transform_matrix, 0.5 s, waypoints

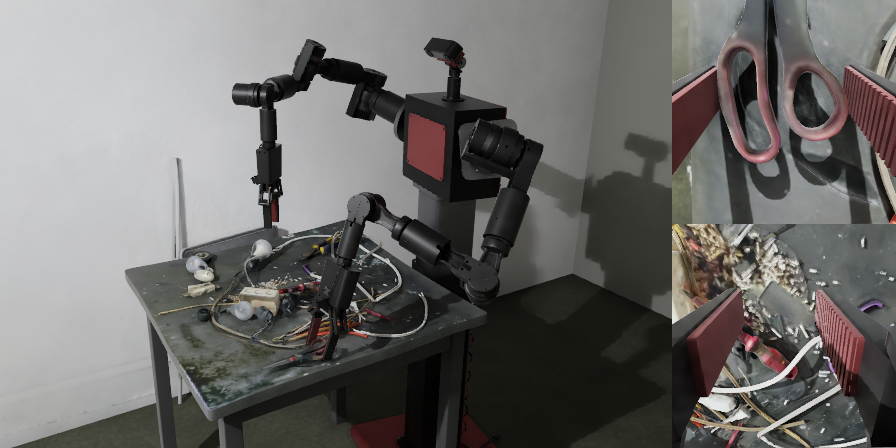R 499 -10 206, 0 0 -100, -59 -80 0, 44. L 504 428 27, 31 6 -95, 20 -98 0, 70. Camera 939 1739 850, -32 -88 -34, -94 34 0
right matrix: 0.804 -0.595 0.003 0.499 -0.595 -0.804 0.000 -0.010 0.002 -0.002 -1.000 0.206; gripper: 0.044
left matrix: 0.929 0.204 0.309 0.504 0.195 -0.979 0.061 0.428 0.315 0.004 -0.949 0.027; gripper: 0.070

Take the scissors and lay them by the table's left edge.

right matrix: 0.804 -0.595 0.003 0.499 -0.595 -0.804 0.000 -0.010 0.003 -0.002 -1.000 0.206; gripper: 0.046
left matrix: 0.931 0.208 0.301 0.503 0.199 -0.978 0.062 0.429 0.308 0.002 -0.952 0.022; gripper: 0.060
